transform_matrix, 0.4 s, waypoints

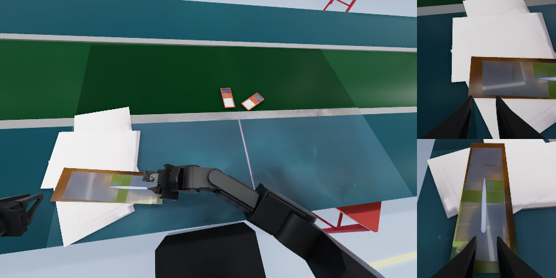R 389 216 62, 12 77 -62, 99 -15 0, 26. L 377 507 137, 64 -9 -76, -15 -99 0, 29. Camera 272 111 647, 41 -17 -90, -15 -98 12
right matrix: 0.093 0.988 0.122 0.389 0.615 -0.153 0.773 0.216 0.783 0.003 -0.622 0.062; gripper: 0.026
left matrix: 0.751 -0.146 0.644 0.377 -0.114 -0.989 -0.091 0.507 0.650 -0.005 -0.760 0.137; gripper: 0.029

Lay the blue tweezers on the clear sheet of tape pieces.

right matrix: 0.080 0.988 0.129 0.374 0.579 -0.151 0.801 0.159 0.811 0.010 -0.584 0.111
left gripper: 0.030
